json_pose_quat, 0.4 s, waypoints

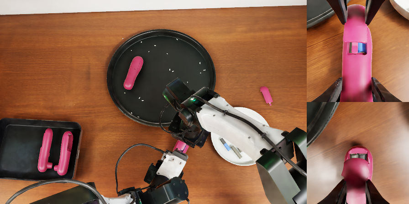R 257 -27 62, -7 10 -99, -48 -88 -6, 21. L 192 6 32, 70 -34 -63, -46 -89 -3, 31. Camera 29 37 925, 37 3 -93, 0 -100 -3
{"right": {"position": [0.257, -0.027, 0.062], "rotation": [0.043, -0.968, 0.243, 0.046], "gripper": 0.021}, "left": {"position": [0.192, 0.006, 0.032], "rotation": [0.087, 0.875, -0.220, 0.422], "gripper": 0.031}}

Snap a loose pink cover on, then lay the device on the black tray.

{"right": {"position": [0.255, -0.029, 0.049], "rotation": [0.029, -0.970, 0.235, 0.055], "gripper": 0.008}, "left": {"position": [0.188, 0.002, 0.030], "rotation": [0.102, 0.877, -0.226, 0.411], "gripper": 0.017}}
